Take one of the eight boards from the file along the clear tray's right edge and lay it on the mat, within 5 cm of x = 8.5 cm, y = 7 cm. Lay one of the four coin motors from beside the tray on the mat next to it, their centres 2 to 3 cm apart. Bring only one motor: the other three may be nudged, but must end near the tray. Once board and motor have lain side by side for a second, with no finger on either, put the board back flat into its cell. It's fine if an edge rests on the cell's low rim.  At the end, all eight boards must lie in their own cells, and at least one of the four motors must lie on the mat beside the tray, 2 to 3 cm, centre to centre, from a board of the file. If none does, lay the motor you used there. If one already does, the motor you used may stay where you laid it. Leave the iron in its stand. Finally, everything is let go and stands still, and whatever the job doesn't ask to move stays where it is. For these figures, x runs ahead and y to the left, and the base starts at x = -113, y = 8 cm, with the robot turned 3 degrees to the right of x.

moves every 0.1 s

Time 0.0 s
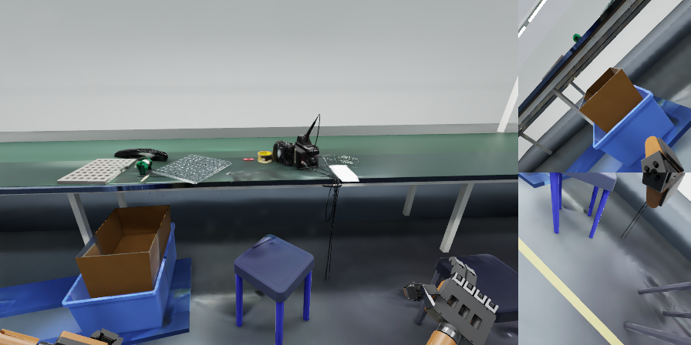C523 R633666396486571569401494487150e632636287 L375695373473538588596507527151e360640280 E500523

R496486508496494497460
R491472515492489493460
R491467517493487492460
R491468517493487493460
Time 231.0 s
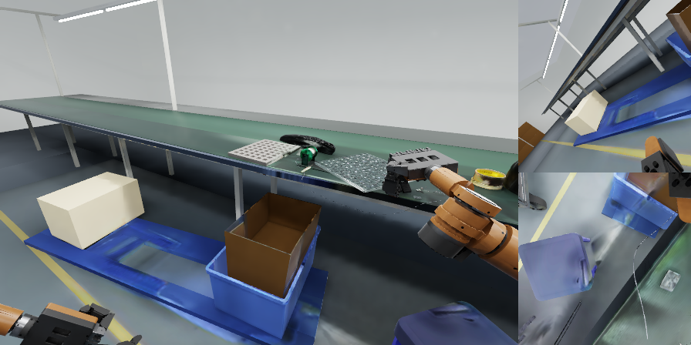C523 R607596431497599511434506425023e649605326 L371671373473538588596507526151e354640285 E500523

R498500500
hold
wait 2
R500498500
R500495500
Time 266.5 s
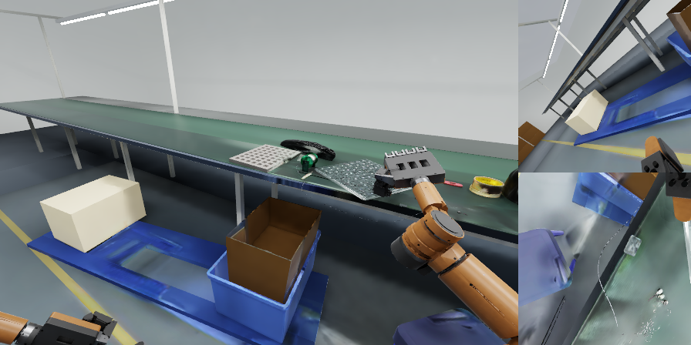C523 R611596437511594533430531435035e628622315 L375677370473538588596507527151e358640280 E500523

R504500489505496493500
R504499487506495492500
R503500488505495493500
R503500489504496493500
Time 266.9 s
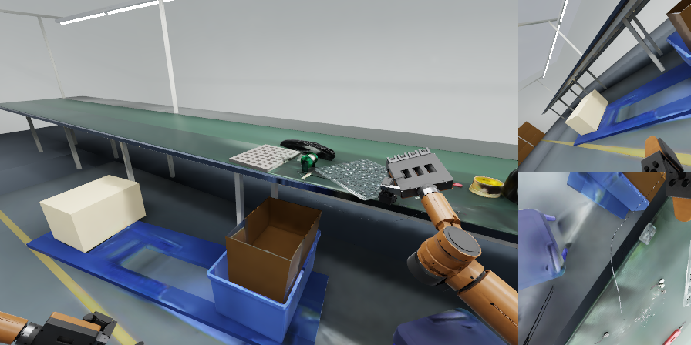C523 R612595432518589542439543433035e636626308 L375677370473538588596507527151e358640280 E500523

R503500489504496493500
R503500490504496494500e523502487
R503500493504497495500e520500490
R503500493503497495500
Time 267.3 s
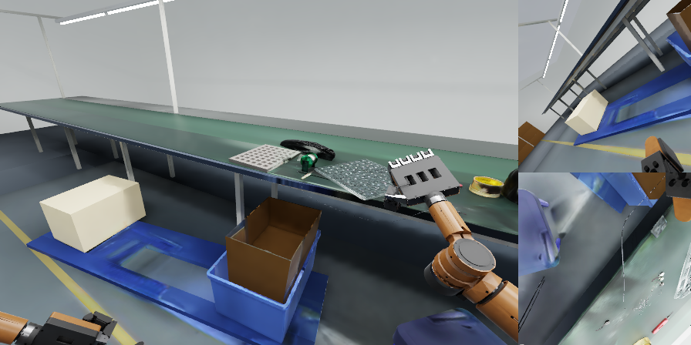C523 R613595428523585548447552433035e644627303 L375677370473538588596507527151e358640279 E500523

R503500493503497496500
R502499493503497496500
R502500494502498496500
R502500495502498497500
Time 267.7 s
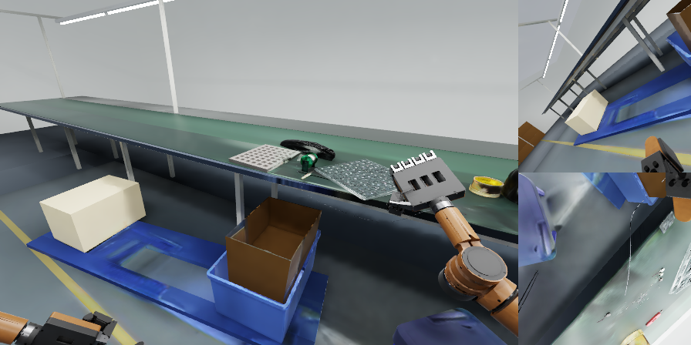C523 R614595426525581553453558433035e649627300 L375677370473538588596507527151e358640280 E500523

R502499495502498497500
R501499497
R501502498501500499500
R500503498
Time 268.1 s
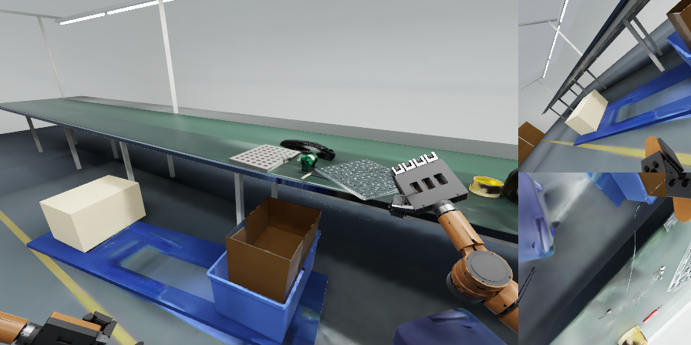C523 R614595424526579555455560434035e652627298 L375677370473538588596507527151e358640280 E500523

R501503498
R500502498501500499500
R500502498
R500503498
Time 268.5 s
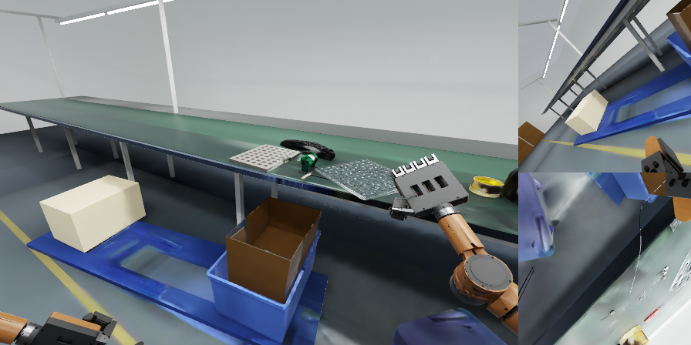C523 R614596423527579556456561435035e653627297 L375677370473538588596507527151e358640280 E500523

R500502499
R500501500
R500502500
R500502500
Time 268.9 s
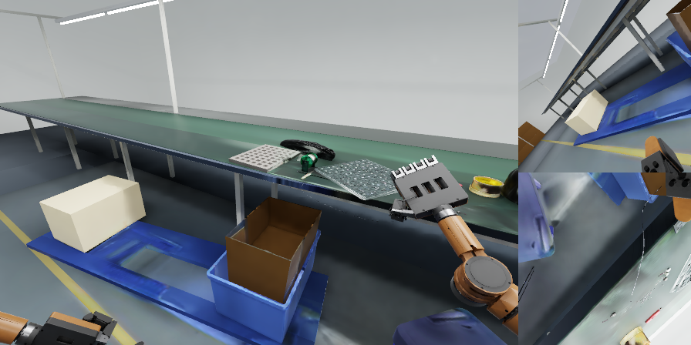C523 R614597423527579556456561435035e653627297 L375677370473538588596507527151e358640280 E500523

R500502500
R500502499
R501502499
R500502500
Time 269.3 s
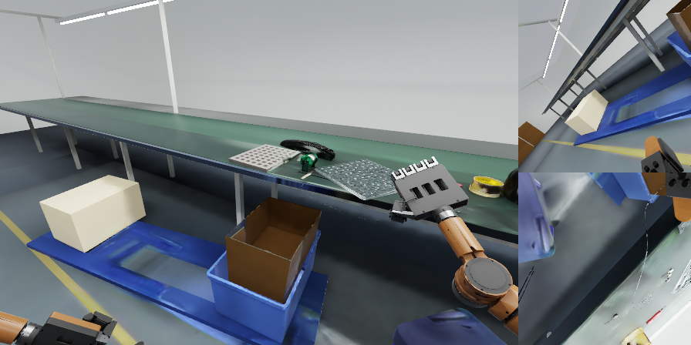C523 R614598423527579556456561435035e654627296 L375677370473538588596507527151e358640280 E500523

R500502500
R500502500
hold
hold
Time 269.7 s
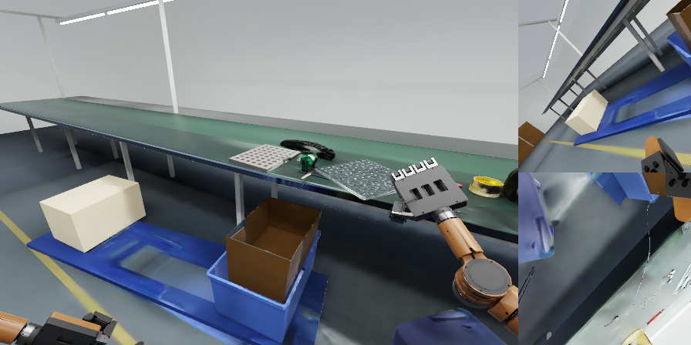C523 R614599423527579556456561435035e654627296 L375677370473538588596507527151e358640280 E500523

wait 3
R500501500
R500503500
R501503500
R501502500
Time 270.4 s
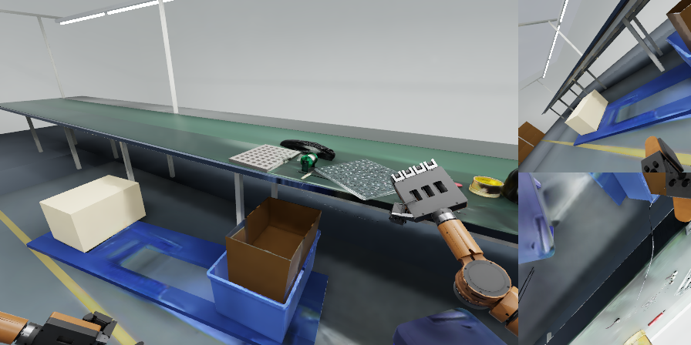C523 R615600423527579556456561435035e654627296 L375677370473538588596507527151e358640280 E500523

R500502500
R500502500
R500502501
R500502501
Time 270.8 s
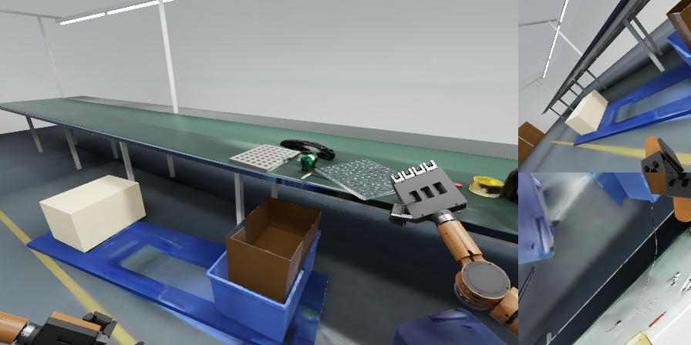C523 R615601423527579555456561435035e655627296 L375677370473538588596507527151e358640280 E500523

R501502501
R501502501
hold
R500500501
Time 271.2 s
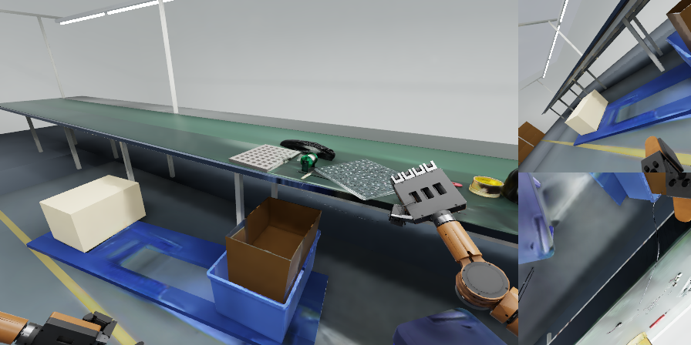C523 R615601424527579555456561435035e655627296 L375677370473538588596507527151e358640280 E500523

R501500502
R501500502
hold
hold
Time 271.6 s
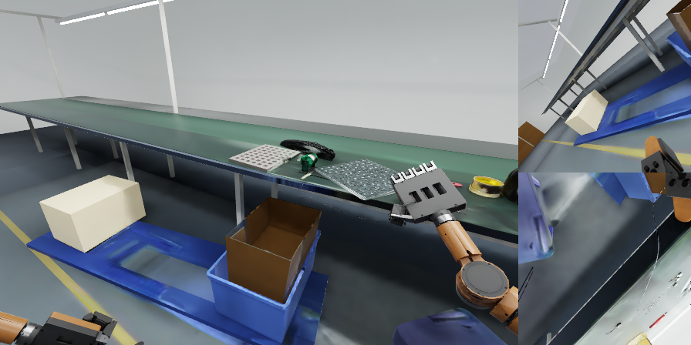C523 R615602424527579555456561435035e655627296 L375677370473538588596507527151e358640280 E500523

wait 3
R501500500
R501500501
hold
R501499501
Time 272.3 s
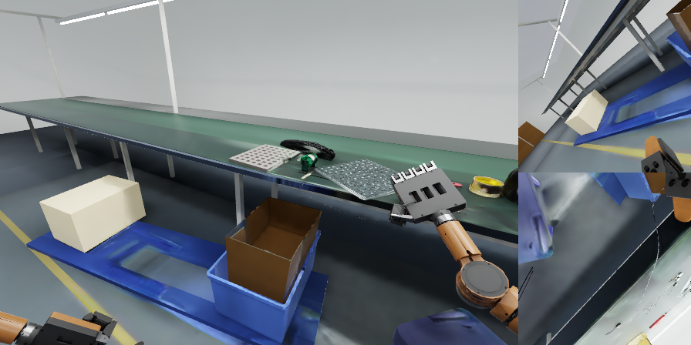C523 R615602424527579556456561435035e655626296 L375677370473538588596507527151e358640280 E500523

R500500500
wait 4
R500499500
R500498500
R500497500
R500496500
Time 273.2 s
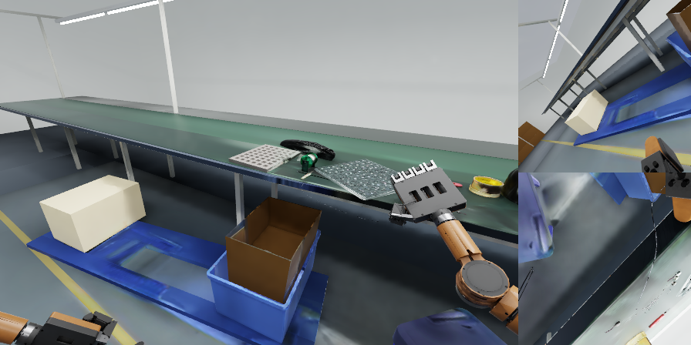C523 R615601424527579555456561435035e655626296 L375677370473538588596507527151e358640280 E500523

R500495500
R500495500
R500497500
hold
